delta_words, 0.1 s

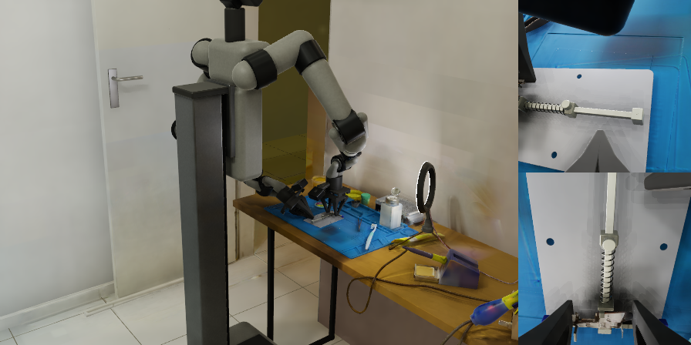R 255 818 1844, 0 100 0, -67 0 74, 37. L 179 823 1816, 75 52 -41, -60 25 -76, 0. Base. Camera 837, 0 34 94, 100 0 0

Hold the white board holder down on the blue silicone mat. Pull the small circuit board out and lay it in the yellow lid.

R up 9 tipaway 0 close 6 L left 3 down 6 away 3 tipleft 1 B500500500
